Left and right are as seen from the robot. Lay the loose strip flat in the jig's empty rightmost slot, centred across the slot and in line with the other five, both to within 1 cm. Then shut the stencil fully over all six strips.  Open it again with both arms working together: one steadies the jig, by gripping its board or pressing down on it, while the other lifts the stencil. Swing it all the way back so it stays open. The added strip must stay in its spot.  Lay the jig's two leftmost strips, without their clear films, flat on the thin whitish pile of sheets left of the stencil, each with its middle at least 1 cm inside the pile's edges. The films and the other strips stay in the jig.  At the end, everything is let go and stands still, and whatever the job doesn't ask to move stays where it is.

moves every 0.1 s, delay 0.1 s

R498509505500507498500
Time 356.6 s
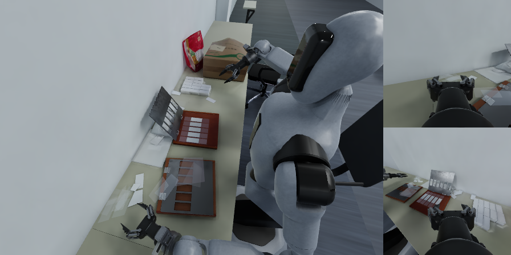C547 R548663507422558479474500597090e664635457 L434698313419526552553497585090e586688264

R497519510499513497500
R495533514499521495488e512501485
R492542519499529493488e511503484
R493549515498530491482
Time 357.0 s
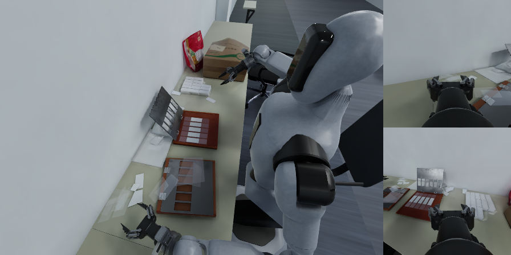C547 R546673515422563501501501600084e666636453 L434698313419526552553497585090e586688264

R491548513498529492488
R490543511498524494487e501476511
R496549510498521493492e495484515
R497547506498514495493
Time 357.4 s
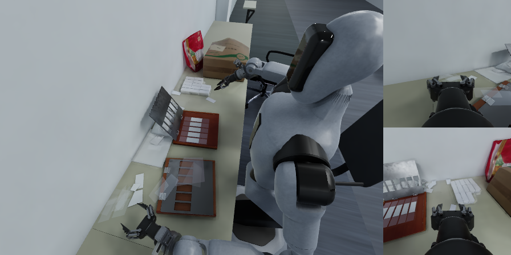C547 R543692523435570529542501591066e667634453 L434698313419526552553497585090e586688264

R495540505499509497500
R495537507499507498495e488493517
R497538507499507498500e487486520
R502533506500506497500
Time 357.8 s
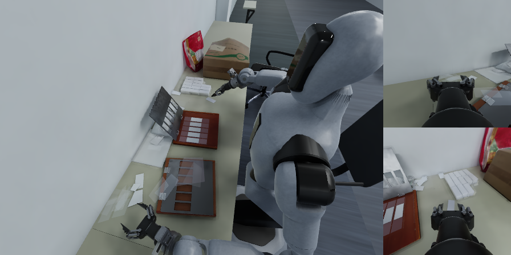C547 R540708526442573537555500584060e663634458 L434698313419526552553497585090e586688264

R502525503499505498500
R499511502e494491510
R499503501e497488508
R502502501
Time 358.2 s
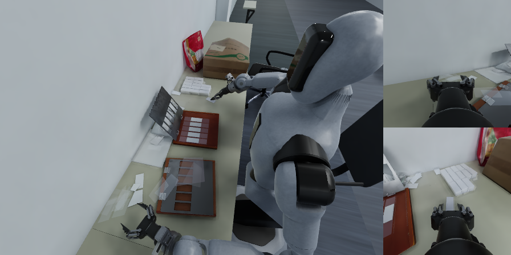C547 R540716527446574540559500580059e660632462 L434698313419526552553497585090e586688264

R502501501
hold
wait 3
R499501501
R497503502500501500500
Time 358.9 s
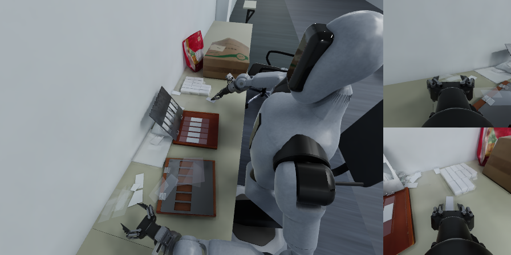C547 R541716528446574540560500580059e659630463 L434698313419526552553497585090e586688264

R496504502500502500500e493490510
R496503501e493488510
R499505501500501499500
R500506502500503499500
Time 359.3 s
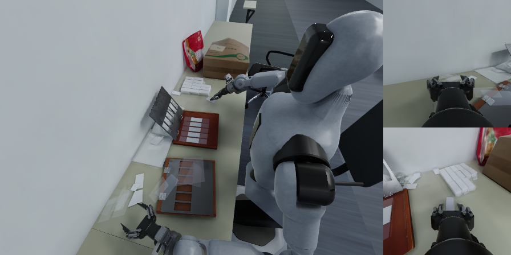C547 R539718528447574541561500579059e657628466 L434698313419526552553497585090e586688264

R497505501
R496503500e494494507
R497503501e494492507
R499506501500501500500
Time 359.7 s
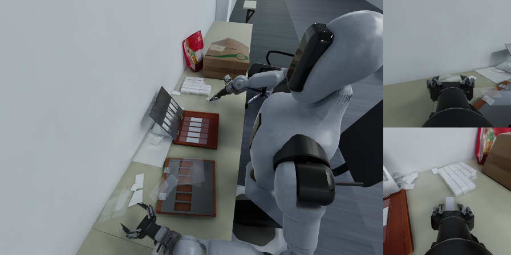C547 R539719529448574542563500578059e655627468 L434698313419526552553497585090e586688264

R500505500
R500505499
R498504500
R498504500
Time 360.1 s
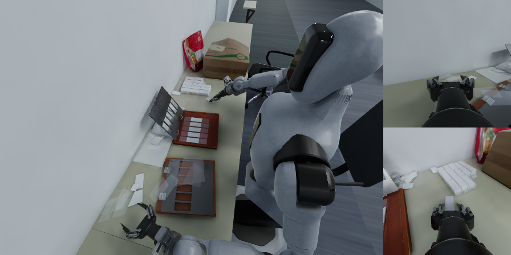C547 R539721529449574543564500577059e654626469 L434698313419526552553497585090e586688264

R498504500
R499505500
R500500500
R500500500500500500500
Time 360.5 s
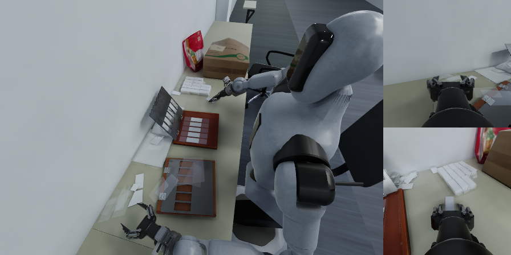C547 R538722530448574543564500577059e653626470 L434698313419526552553497585090e586688264

hold
hold
R500501499500500500468
R500502499500500500468
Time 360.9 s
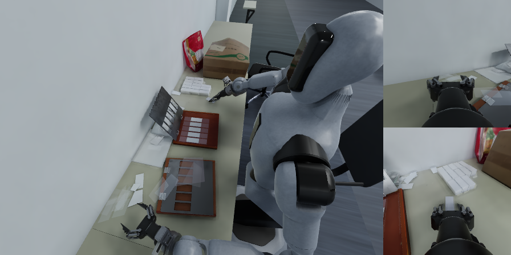C547 R538722530448574543564500577054e653626470 L434698313419526552553497585090e586688264

R500502499500500500477
R501502499500500499493
R502502499500500499493
R502502499500500499493
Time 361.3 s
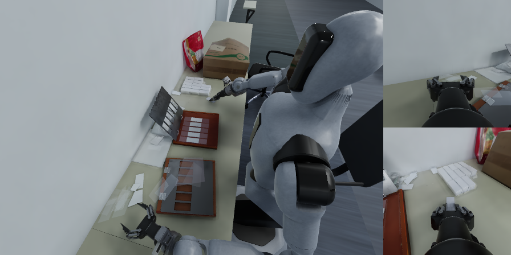C547 R537722530448573544564500577033e653626470 L434698313419526552553497585090e586688264

R502502499
R502502499
R501502499
R501502499
R501502499
R501502500
R501496498
R501490496499499500490
R498479493
R494470493501498501504
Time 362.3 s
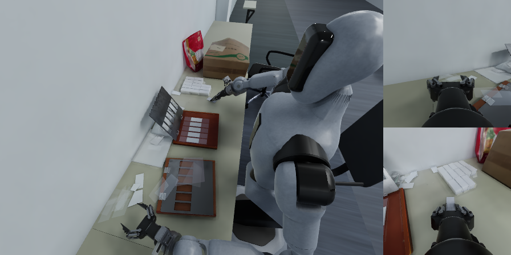C547 R539720528449575543564499577033e655626469 L434698313419526552553497585090e586688264

R486469483501494502500
R482471475500492501490
R475481464500488501490e497483506
R469489457500485502504e491480512
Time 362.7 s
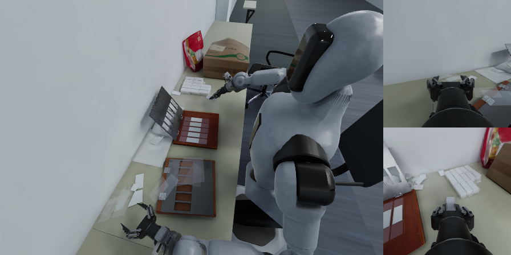C547 R534710520445575538557500582033e657625467 L434698313419526552553497585090e586688264

R469496452500483500500
R469495454500484500490
R468496453500484501490
R469497453500484501504
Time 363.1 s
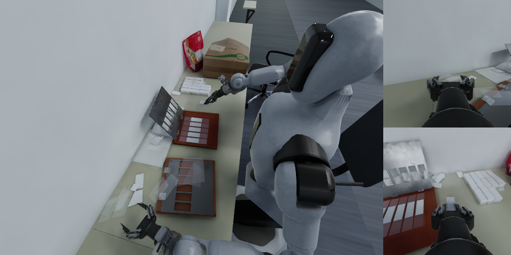C547 R522709502438575524537500593033e652619472 L434698313419526552553497585090e586688264

R474502459500487500500e477488517
R478505466500490500490e476488516
R484508474500494500490
R487508480500497501504
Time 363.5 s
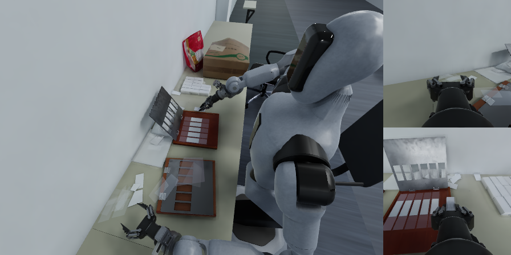C547 R513711487436575514521499598033e644616478 L434698313419526552553497585090e586688264

R491507485
R493505489499499501490
R496502494
R497499498500499500504
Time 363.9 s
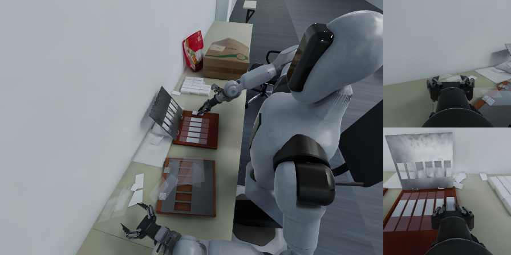C547 R510714481435575512519500598033e638614481 L434698313419526552553497585090e586688264

R498498500
R497497500500500501490
R497497500
R497497500500500501504
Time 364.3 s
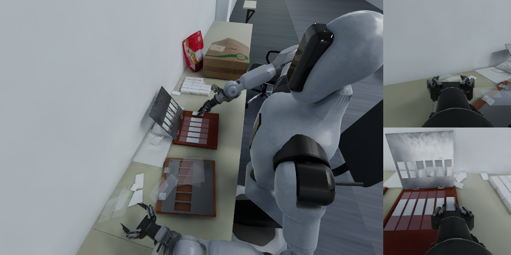C547 R510714481435575512518500598033e638614481 L434698313419526552553497585090e586688264

R498498500
R498499500500500501490
hold
R500500500500500500504
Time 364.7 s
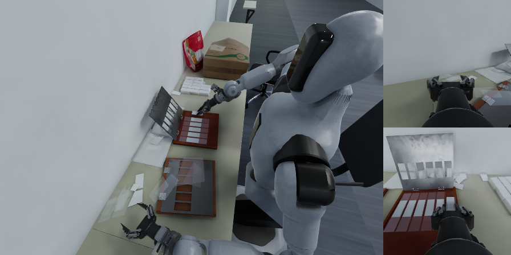C547 R509714481435575512518500598033e638614481 L434698313419526552553497585090e586688264

hold
R500504500500498500490
R500507500
R500506501501498500504
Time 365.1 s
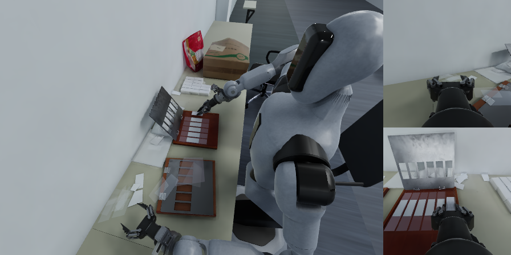C547 R509714481434575511517500599033e637614481 L434698313419526552553497585090e586688264

R500505500
R500506501500498500490
R500507500
R500504502501499500504
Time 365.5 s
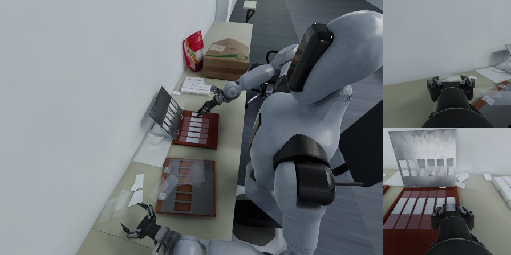C547 R509717481434575509514500599033e636613482 L434698313419526552553497585090e586688264

R501503501
R500505501500500500490
R500504500
R500501500500500500504
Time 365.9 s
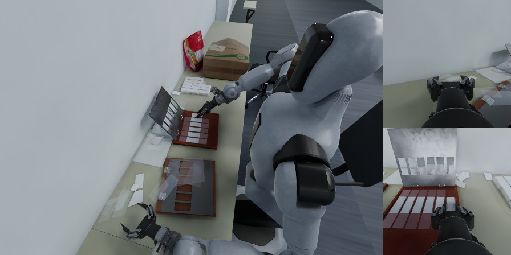C547 R509718481434575509513500599033e635613483 L434698313419526552553497585090e586688264

hold
R501501500500500500490
hold
R501501500500500500514 L507499511499504500500
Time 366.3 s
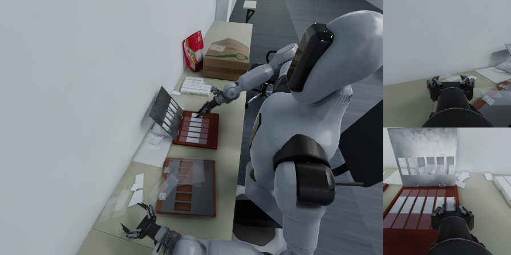C547 R509718481434575509513500599033e635613483 L434698313419526552553497585090e585688264

R501500500500500500509 L514498522498508499500
R500494501500500500506 L524496537497513499500
R500487500 L530495547496516499500
R491471497503496501500 L533497552495517498500
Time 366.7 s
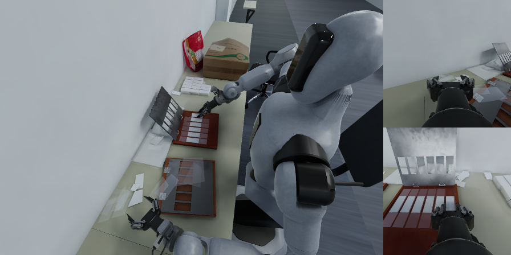C547 R510718481435575509513500599042e636613482 L441696323426529561564499577090e585686261

R483459493505492502500 L533497552495518498500
R469450488509486504500 L533497553496518499500
R461447484513480504500 L532498552496518499500
R456445483514478504500 L533501553496519499500e474493487
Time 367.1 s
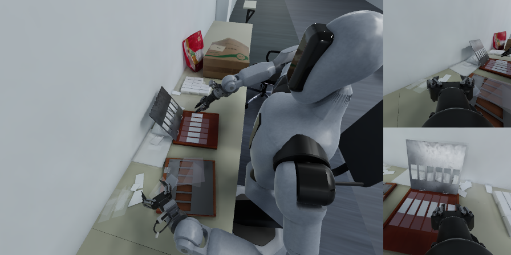C547 R503703478433574506498489599042e637614481 L455696344445535576581502558090e580683255

R456445487514478504500 L532501552496518499500e469494489
R463454494515477498508 L533505552496518498500
R469461501516476492508 L533506552496518499500
R469462505517476490511 L532509551496516499500
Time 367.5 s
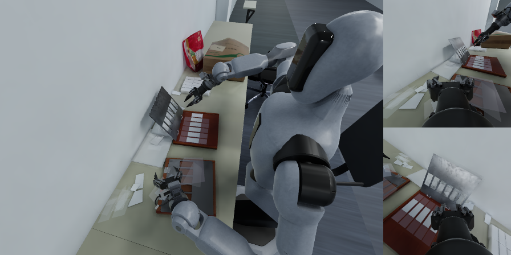C547 R489685472434575497462471588046e625611486 L469698366467541585594503535090e568682252

R469462508517477490507 L532511551496515499500
R469465507517477490509 L532512551497514499500
R468467508517477490506 L532514550497514498500
R466473508516477490508 L532517550497514498500e469505521
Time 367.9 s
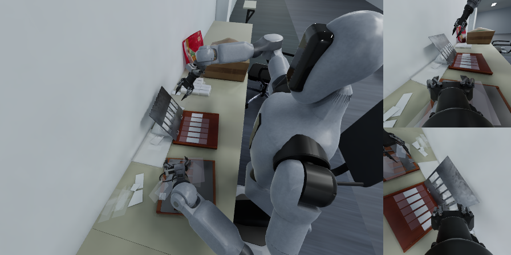C547 R478672473450587496429462558056e603602489 L482702386486546588599503514090e556684258

R464480510516478490505 L531517549497514499500
R461490511514482492500 L531520548496513499500
R458495510512485493500 L530521548496513498500
R468502510508490494500 L524518537497511499500
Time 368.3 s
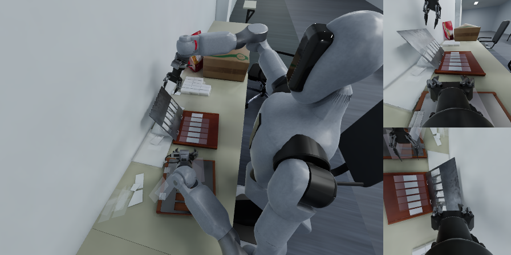C547 R463666476463593501410464524062e579591485 L495710406504550586600501495090e546687268

R476505507506493496500 L517514527498508499500
R489504507503497498500 L508508514499504499500
R496501502 L502503505
hold
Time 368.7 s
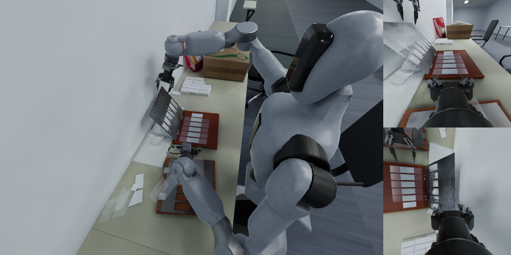C547 R455667478467594505407467513062e567588481 L501714415513552584599499486090e540688276

hold
hold
R499503499
R498506500
R495513500
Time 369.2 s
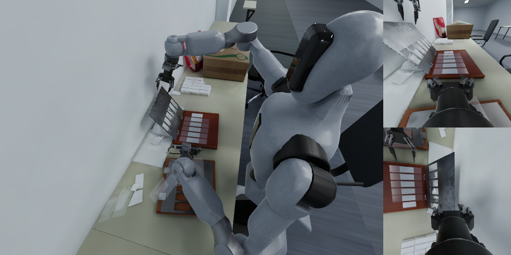C547 R454668478467594505407467514062e566588481 L500715415513552584599499486090e540688276

R493518500
R494516500
R496511500
R500504499500500501486
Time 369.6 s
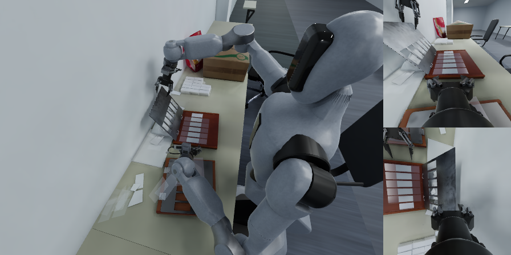C547 R452674479468594505407467514062e564590480 L500715415513552584599499485090e540688276

R504501499500500501486
R507496498500500501486
R508490498500500501493
R513486497500500502489
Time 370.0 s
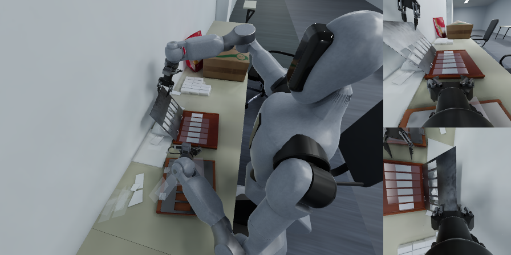C547 R454674478467594505407466514047e567590481 L500715415513552584599499485090e540688276

R517484497501500502491
R524481495501499503486
R530480493501499504490
R539481492501499505486
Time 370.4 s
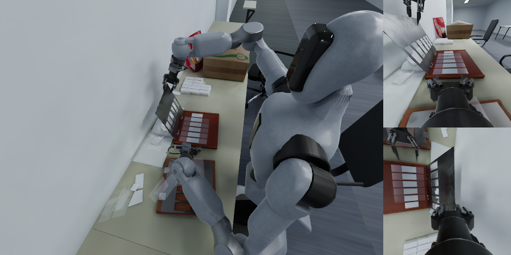C547 R462668478463593506408463514034e578589484 L500715415513552584599499485090e540688276

R546482490501499505491
R550487488500499505489
R550492487501499506493
R551498487501499507492
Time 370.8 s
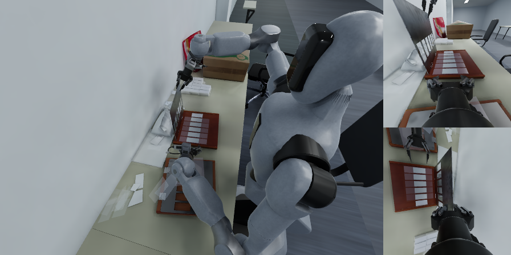C547 R482662476457590507411456514020e601596488 L500715415513552584599499485090e540688276

R550502486501498508495
R549508487501499508494
R548512486501499508500
R546517486501499509500
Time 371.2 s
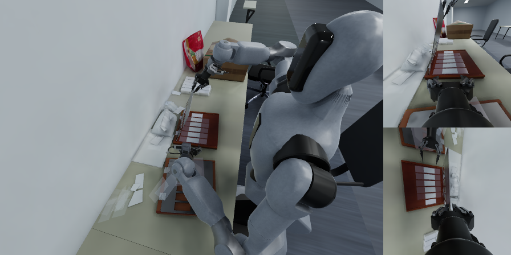C547 R503665473448585509416447513013e627615484 L500715415513552584599499485090e540688276

R543520487501499510500
R541527488501499510500
R539530489501499511500
R536535490501500511500
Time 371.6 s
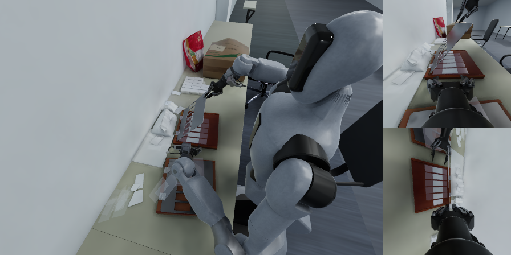C547 R520675470436576510425435511012e654637464 L500715415513552584599499485090e540688276

R533539491501500510500
R529544491500500510500
R526547492500500510500
R521546494499500509505
